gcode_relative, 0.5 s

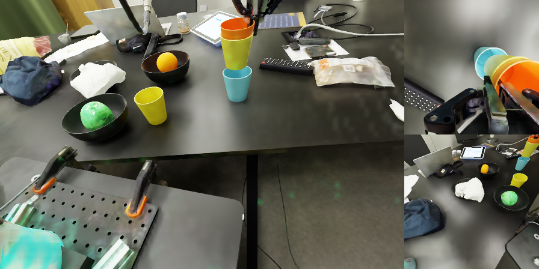R 557 -229 188, -6 14 -99, -44 89 15, 6. Camera 47 -296 361, 64 31 -71, 31 -94 -14

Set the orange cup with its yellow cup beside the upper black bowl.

G91 G1 X-0.1 Y0.5 Z1.0 A0.0 B0.0 C0.0 S0.0
